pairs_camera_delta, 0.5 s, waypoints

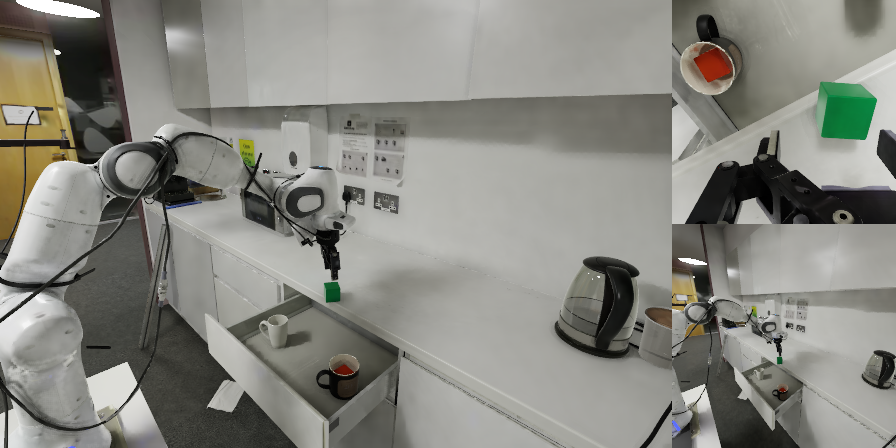R -14 158 1048, 8 93 35, -29 -32 90, 76. Camera 578, 1 -95 -30

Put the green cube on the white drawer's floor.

position x=-5 y=-24 z=+22 rotation rx=-1.8 ry=+5.0 rz=+1.6 grip=-1
